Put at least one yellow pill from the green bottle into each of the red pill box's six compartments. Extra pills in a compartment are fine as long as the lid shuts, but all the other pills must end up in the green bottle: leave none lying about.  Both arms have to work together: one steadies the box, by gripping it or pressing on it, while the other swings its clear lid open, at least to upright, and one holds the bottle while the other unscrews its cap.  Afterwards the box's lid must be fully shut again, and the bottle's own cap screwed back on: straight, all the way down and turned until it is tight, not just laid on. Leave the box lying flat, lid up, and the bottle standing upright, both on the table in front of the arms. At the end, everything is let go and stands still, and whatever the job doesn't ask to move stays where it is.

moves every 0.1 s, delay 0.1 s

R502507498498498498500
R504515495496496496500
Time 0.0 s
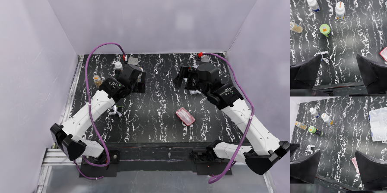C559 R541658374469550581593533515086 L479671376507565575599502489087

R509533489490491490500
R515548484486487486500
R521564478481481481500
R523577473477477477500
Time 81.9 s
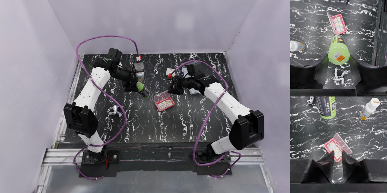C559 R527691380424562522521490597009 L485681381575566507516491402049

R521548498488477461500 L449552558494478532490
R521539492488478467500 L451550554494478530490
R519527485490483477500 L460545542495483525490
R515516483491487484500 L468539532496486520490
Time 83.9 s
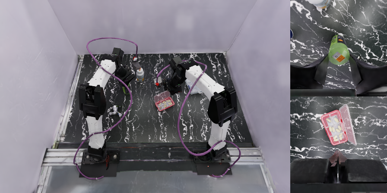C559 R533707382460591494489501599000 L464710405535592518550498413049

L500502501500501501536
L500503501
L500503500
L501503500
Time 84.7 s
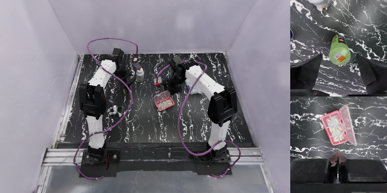C559 R533707382459591494489502599000 L464711405534592518549498413086

L501497500
L501497500
L501498500
L501498499
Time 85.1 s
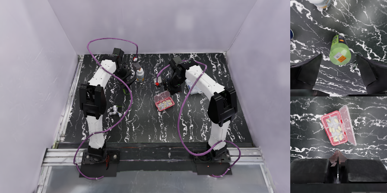C559 R533707382459591494489501599000 L464711406534592518549499413086

hold
hold
hold
hold
hold
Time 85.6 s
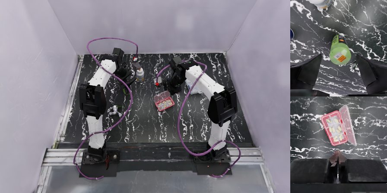C559 R533707382459591494489502599000 L464711406534592518549499413086

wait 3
R494499505 L498494499
R489499509 L496488498
R474499519 L491476492
R461501529 L487466485
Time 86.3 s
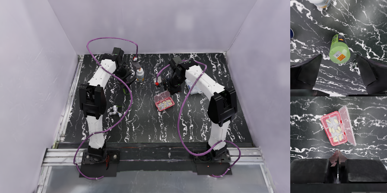C559 R532706383458591495489500599000 L464710405534592517549498413086

R456509532 L483463473
R460516529496501498500 L482459465
R475523519496502497500 L486463466503500499500
R486526512496502497500 L490474469
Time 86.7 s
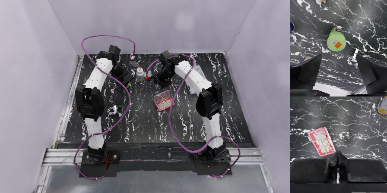C559 R518707394456590497488497599000 L460701400533593517549499413086

R497527500496502497500 L494489479
R501525496498501497500 L496500487
R504522491 L497502492
R505515488 L497500494
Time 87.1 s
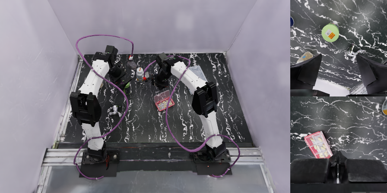C559 R517715394458591493490503599000 L459697395533592518549500413086

R504500490504500501500 L497499494
R503489492506500502500 L497499494
R505489489506500502500 L497499495
R506493485505500501500 L499496497
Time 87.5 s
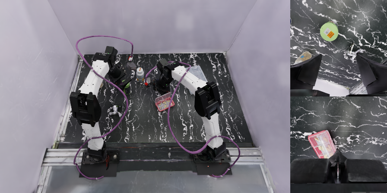C559 R519719389459591491490505599000 L458698394533593517549499413086

R510502478504500500500 L501495499
R511505474504500500500 L502496499
R510510477504500500500 L502499500
R509513482505500501500
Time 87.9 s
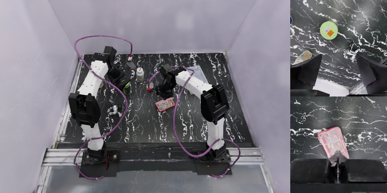C559 R524720379459591491490505599000 L458696394534592518549499413086

R504517491505500501500 L501502500
R503520496505500501500
R499517503505500501500
R497514506505500501500
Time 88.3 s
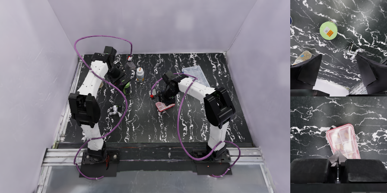C559 R526727373459591491490505599000 L458696394534592518549499413086

R496508507505500500500
R497509507504500500500
R497509506503499499500
R498509506
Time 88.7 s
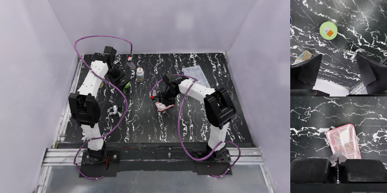C559 R526727373458590493491503600000 L458696394534592518549499413086

R498509505
R499509505
R499509505
R500509504
